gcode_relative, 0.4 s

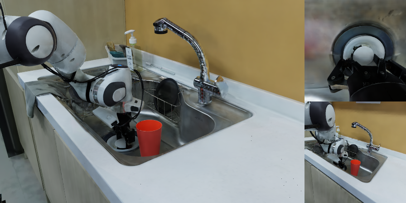R 670 300 51, 1 2 -100, 1 100 2, 74. Camera 183 -538 663, 56 73 -40, 79 -61 0

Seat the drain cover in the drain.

G91 G1 X2.3 Y1.6 Z24.6 A0.0 B0.1 C0.0 S87.6
